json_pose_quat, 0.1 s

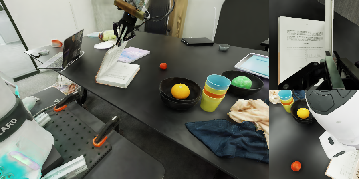R 529 213 194, -42 25 -87, -33 85 40, 10. Camera 57 -314 405, 60 54 -59, 65 -76 -2
{"arm": {"position": [0.529, 0.213, 0.194], "rotation": [0.186, 0.210, -0.944, -0.172], "gripper": 0.010}}

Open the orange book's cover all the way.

{"arm": {"position": [0.521, 0.225, 0.206], "rotation": [0.180, 0.195, -0.956, -0.126], "gripper": 0.000}}
